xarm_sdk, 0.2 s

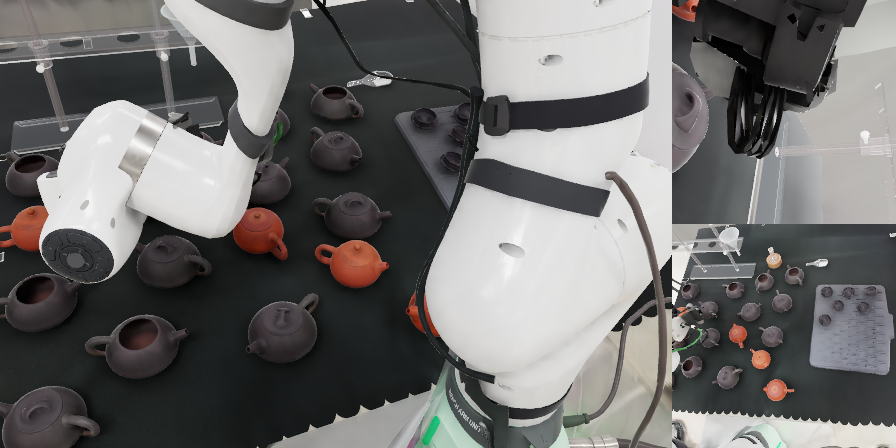R 502 364 147, 86 12 -50, -13 99 0, 66, tips -11 -84 261, -13 9 267, -38 -48 187, -55 -49 184, -73 -50 175. Camera -247 307 724, 66 -27 -70, -35 -94 4
arm.set_servo_cartesian([501.9, 363.6, 147.0, -179.9, 59.7, -172.2])
arm.set_gripper_position(600)
arm.move_thumb(-11.3, -84.4, 260.7)
arm.move_index(-13.0, 9.4, 267.0)
arm.move_middle(-37.7, -48.3, 187.5)
arm.move_ring(-55.5, -48.7, 183.6)
arm.move_little(-73.4, -50.3, 174.9)

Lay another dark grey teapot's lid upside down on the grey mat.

arm.set_servo_cartesian([502.7, 379.5, 139.0, -181.0, 60.7, -171.1])
arm.set_gripper_position(650)
arm.move_thumb(-11.5, -83.5, 260.7)
